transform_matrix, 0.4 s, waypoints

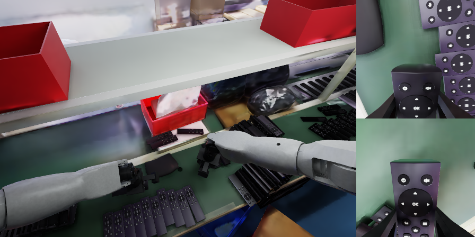R 605 -81 83, 4 8 -100, 37 93 8, 41. L 488 236 94, 14 -9 -99, -98 -16 -13, 42. Base. Camera 159 62 906, 69 0 -73, 0 -100 0
right matrix: -0.929 0.369 0.037 0.605 0.371 0.926 0.076 -0.081 -0.006 0.084 -0.996 0.083; gripper: 0.041
left matrix: 0.150 -0.978 0.144 0.488 -0.983 -0.164 -0.087 0.236 0.108 -0.129 -0.986 0.094; gripper: 0.042
base: 0.000 0.000 0.000

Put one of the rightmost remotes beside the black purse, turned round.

right matrix: -0.995 0.096 0.007 0.621 0.096 0.995 0.032 -0.083 -0.004 0.032 -0.999 0.083; gripper: 0.000
left matrix: -0.091 -0.989 0.116 0.494 -0.993 0.082 -0.082 0.205 0.072 -0.122 -0.990 0.089; gripper: 0.000
